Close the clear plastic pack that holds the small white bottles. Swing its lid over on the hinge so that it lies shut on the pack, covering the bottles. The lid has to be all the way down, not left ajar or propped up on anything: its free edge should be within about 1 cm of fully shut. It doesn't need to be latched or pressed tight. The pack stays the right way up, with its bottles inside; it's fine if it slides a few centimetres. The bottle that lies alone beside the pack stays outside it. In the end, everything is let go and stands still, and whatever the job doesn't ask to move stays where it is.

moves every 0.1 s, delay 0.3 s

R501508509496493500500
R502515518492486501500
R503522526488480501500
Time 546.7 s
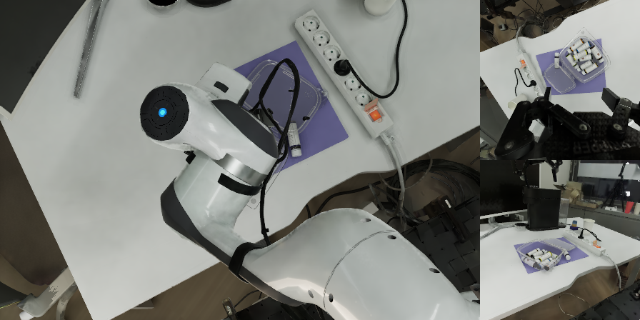C577 R499774326526595519406529483088e557666233

R503526532486477502500
R501527534485476503500
R499527534485475503500
R497527532485475503500
R496526531485475503500
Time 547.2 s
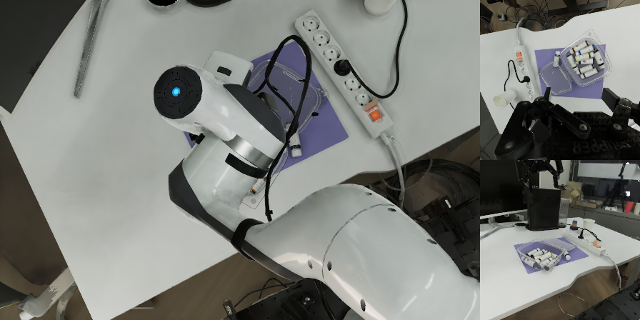C577 R501780332524596514411527463088e556666240

R496526530485476504500
R496526530485476504500
R497526530485476504500
R497526529485475503500
R497526526484475503500
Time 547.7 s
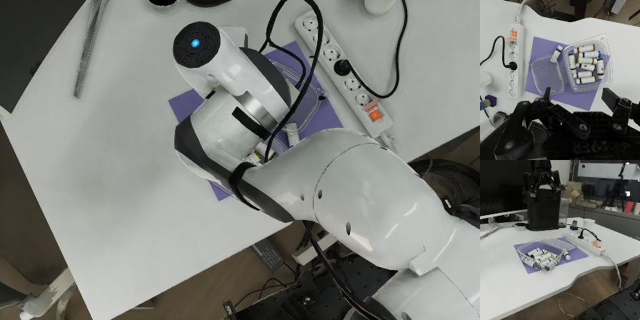C577 R502791342520598501429515431088e552669256

R497525524484476502500
R497524522483476502500
R497524522483476503500
R497523521484476503500
R497523520484476503500
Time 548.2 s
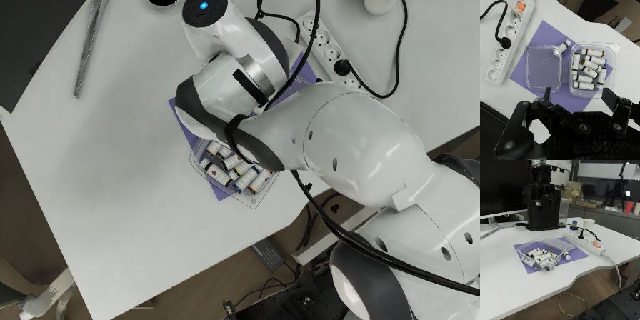C577 R503801350520598491454501411088e548675271

R497523518484476503500
R497522517484475502500
R498522517484475502500
R499522517485475501500
R499521517485475501500
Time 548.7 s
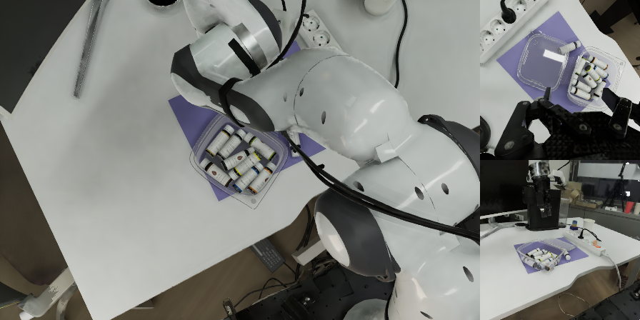C577 R503810356522595478483482403088e546684284

R499521516485475502500
R499521515485475502500
R500520515485475502500
R500514513490482501500
R499513512490484501500
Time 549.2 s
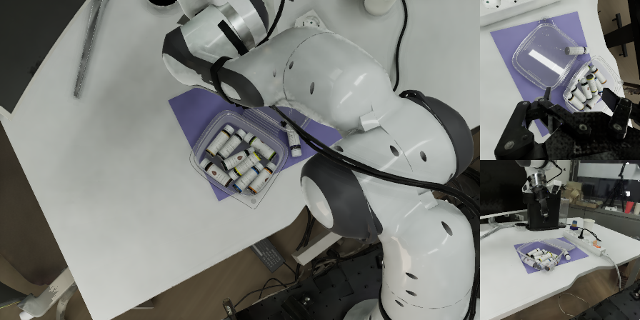C577 R503819359529591469514464408088e543695295

R499510510491484501500
R499509509491484501500
R499507508494488501500
R499506507494489500500
R500506506494489500500
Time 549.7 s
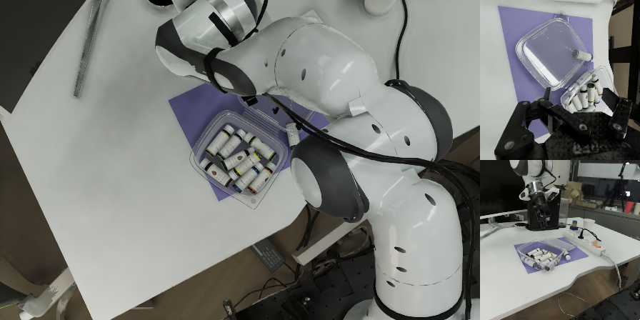C577 R503825361535587465533454418088e541704301

R500506506493488500500
R499508506493487500500
R499506506494489500500
R499504506496492500500
R499501505498495500500
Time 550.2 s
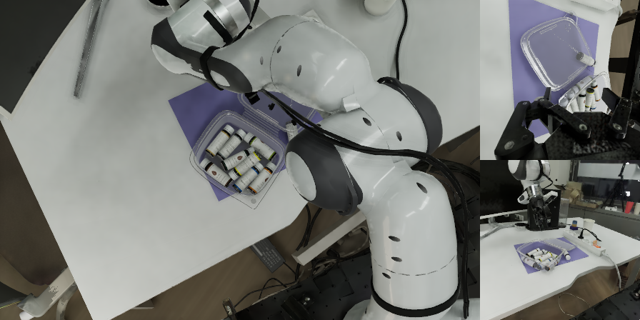C577 R503828361538585463543448426088e539708304

R500498505499497500500
R501497504
R501496504
R500498503
hold
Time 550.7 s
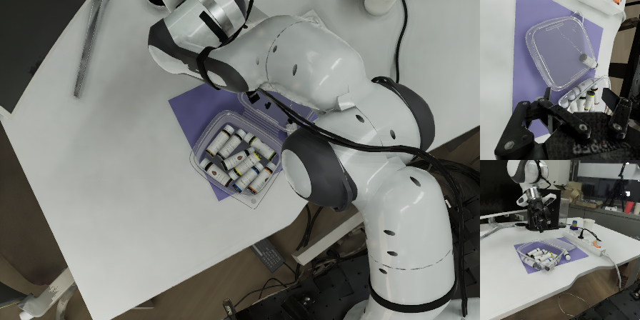C577 R503829362540584463547446430088e538711305

hold
hold
hold
hold
hold
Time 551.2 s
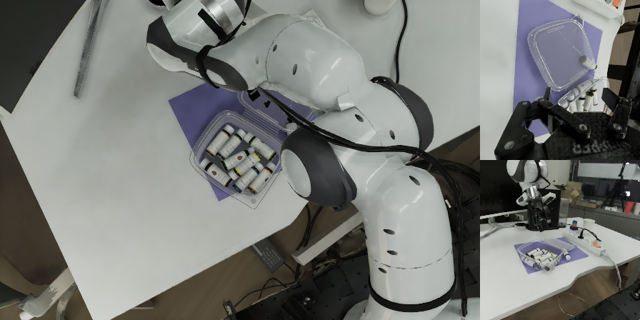C577 R503829363541584463548446431088e538712305

hold
R503514501
R506528503500499499500
R506529503
R505533503
R504534503
R505530503
R506527502
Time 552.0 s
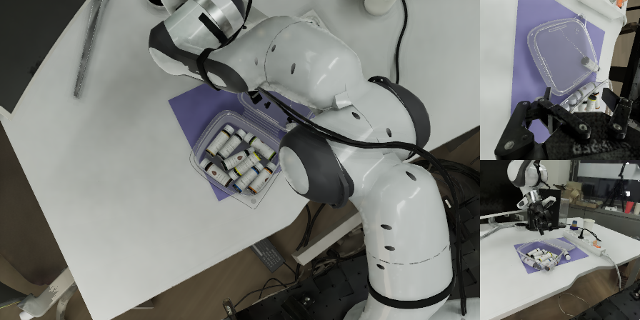C577 R504834362542582462548444432088e538715307

R507520501
R508515499
R509509498
R511506496
R510504496
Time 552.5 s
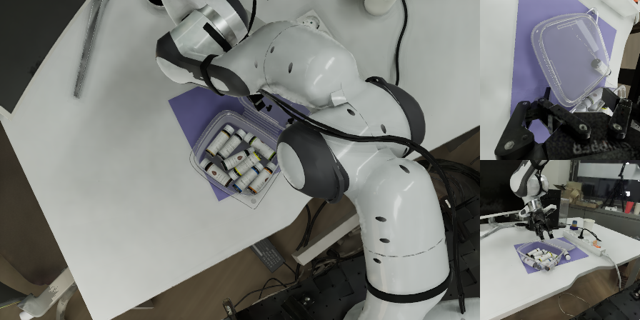C577 R506843361543582462548444433088e538720308

R509503496
R508500497503502501500
R506498498504503500500
R506495500505504499500
R507493500506506499500
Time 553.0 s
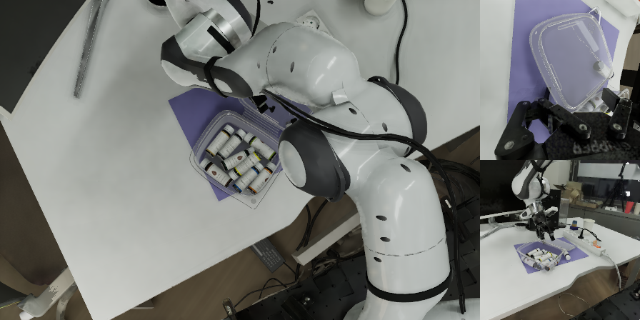C577 R508846361542582462548444433088e538720309

R508490503507508498500
R509487504508510497500
R511483507510513496500
R512479509510514496500
R511474507511516496500
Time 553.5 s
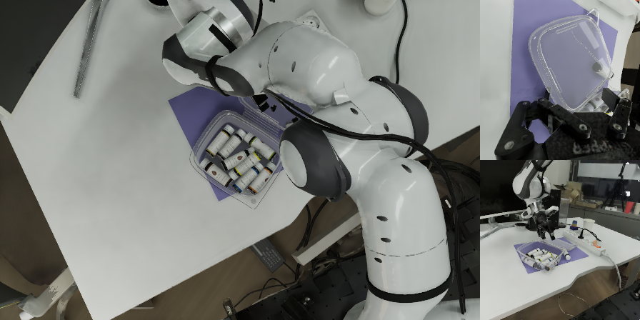C577 R509844362542582462545445430088e539719309

R510470504512518495500
R506466497513520495500
R503464491513521495500
R499464484513521495500
R496464480513521495500
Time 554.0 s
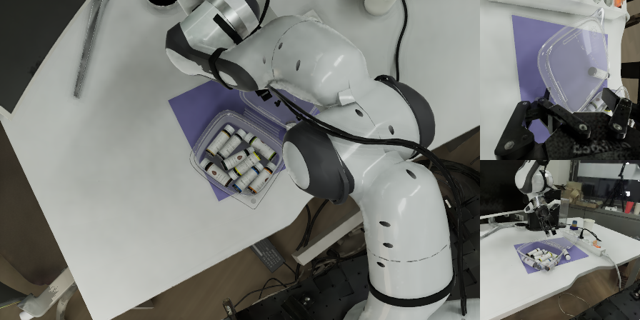C577 R511837368542584466530451418088e540715307

R498475481510516496500
R500485484506511498500
R503494487504507499500
R504499490503506500500
R504500491502505501500
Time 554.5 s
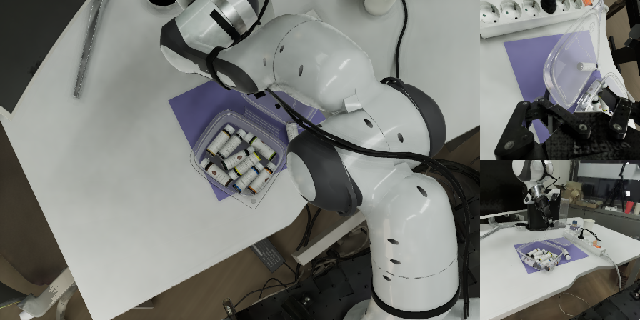C577 R510826366542585469511461408088e540706303

R503500492502505501500
R502498492502504501500
R502498493
R501499494
R500500496
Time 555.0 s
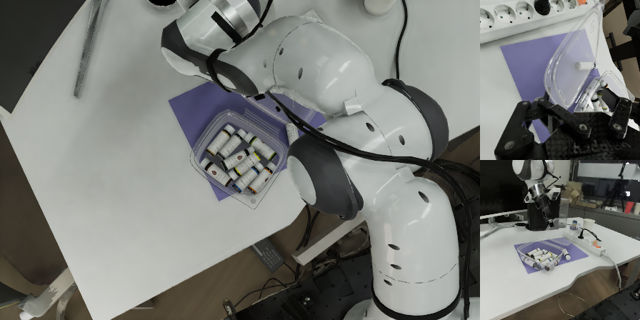C577 R510825365541586469507463407088e540704301

R500502498
R499502500
R500503500
R500502500
R500502500
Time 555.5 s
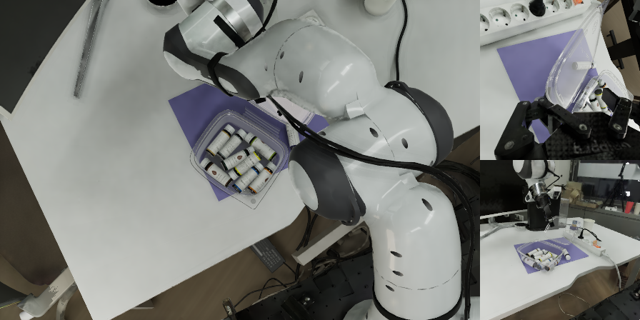C577 R511824363540586470505465407088e540701299

R496500497501502499500
R492497494502505498500
R486492491506510497491
R482487488509514496491
R479482490512517494475
R478480491514519494483
R479482493515520493472
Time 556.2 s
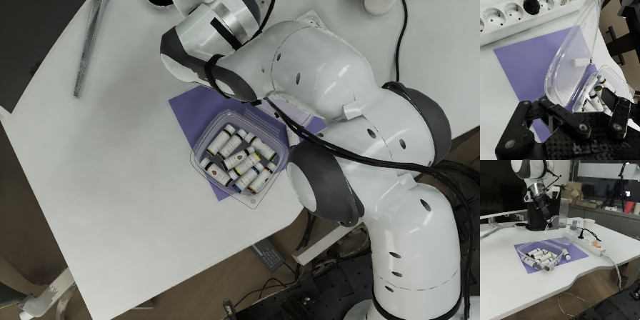C577 R508824362540587469498467405083e539701299

R481485494515521493483
R484490495516521493485
R486494496516521493493
R490497496516519492500
R492499496516518492500
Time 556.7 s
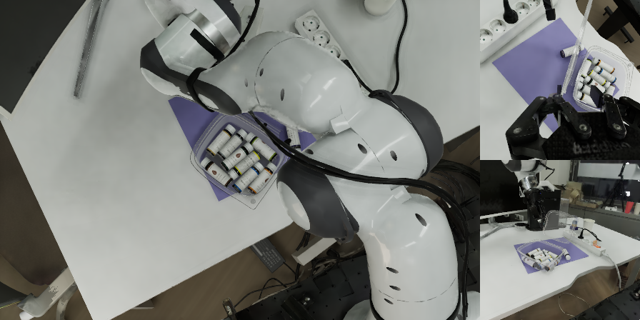C577 R499819358540588475469487406048e535697294

R492502491516517491500
R491504486517516490500
R491509483517514489506
R491512482518513489506
R493516485518511488513
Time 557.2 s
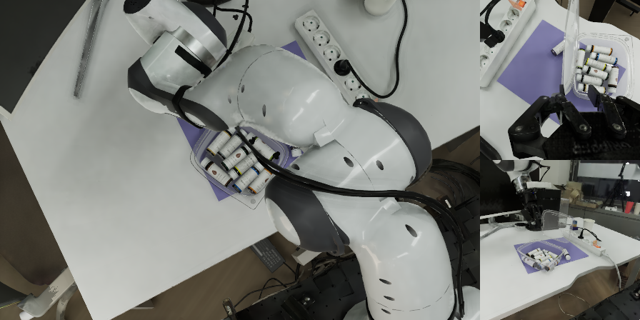C577 R494821353543588480446507416047e531696290

R495519488518510488508
R494516493517508489509
R491514497515506490500
R488511501512504492500
R487508504510502493500
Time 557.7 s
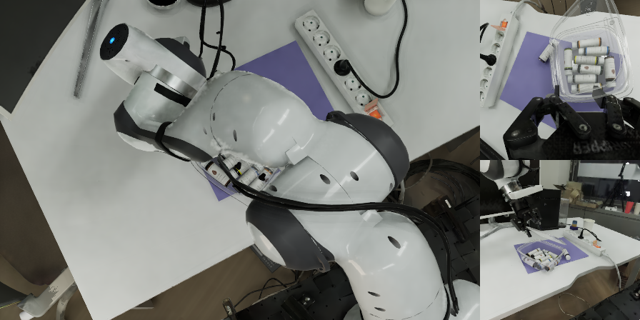C577 R491826344552585489435531431062e525696286

R489505508508501494500
R489504511506500495500
R489503512505499495500
R491502513504499495500
R491500513504499495500
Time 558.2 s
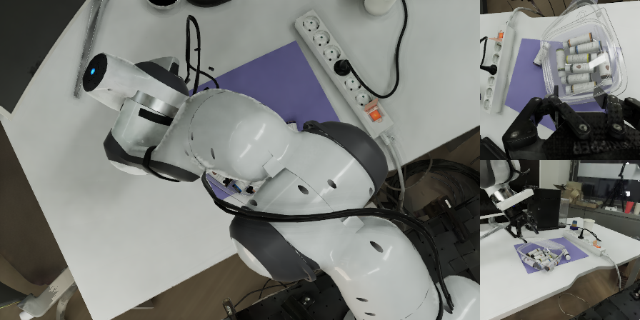C577 R487830341556582494433541438065e520698283

R491499514503499495500
R490498515503499494500
R492498514503498495500
R494499513502498495500
R497499511502498495500
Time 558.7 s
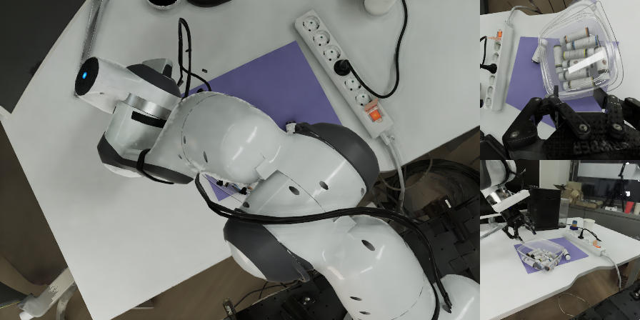C577 R485830342557582495433543440065e518700283

R498499511502498496500
R498499511502498496500
R498499510502498496500
R497499508501499497500
R497500505
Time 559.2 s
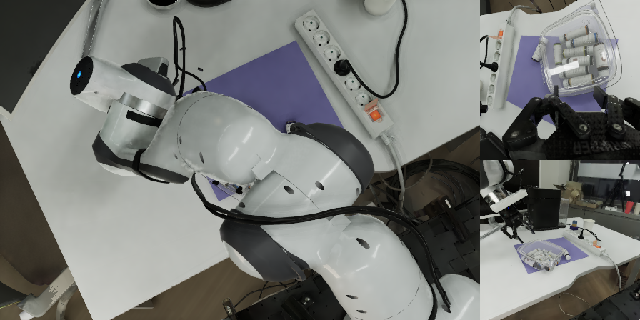C577 R483830343558581496433545440065e517702284

R497501503
R499500501
hold
R500499498
R500499498
